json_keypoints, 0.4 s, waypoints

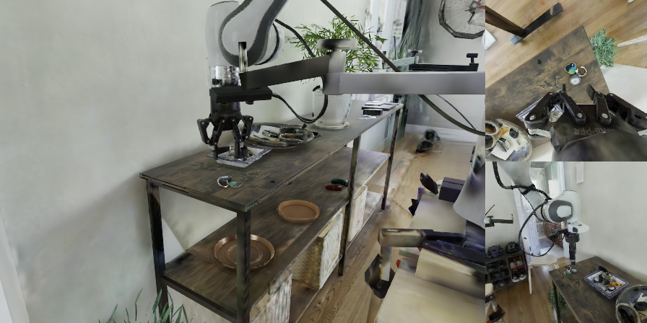R 557 136 73, -1 0 -100, 52 85 0, 54. Camera 68 758 322, 55 -77 -32, -82 -58 0
{"arm": {"points": [558.5, 136.3, 193.5, 538.0, 104.7, 73.6, 576.9, 168.1, 73.3]}}

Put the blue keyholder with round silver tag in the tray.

{"arm": {"points": [563.4, 138.4, 133.6, 542.3, 107.9, 13.6, 583.9, 169.3, 13.6]}}
